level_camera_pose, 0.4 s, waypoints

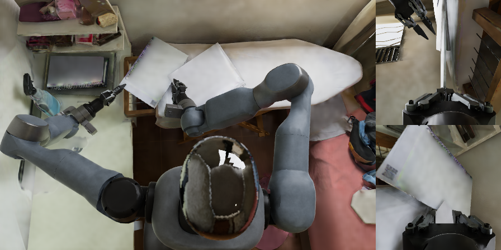R -50 1129 555, -27 55 79, 24 -76 61, 31. L -265 1140 549, 74 7 67, -15 99 7, 4. Camera 1270, 1 95 31, 100 -1 0
R487782389473555579524424561031 L434785387574507567485599507004

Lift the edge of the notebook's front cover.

R487781388472555579524424561030 L434785387574507567485599507000
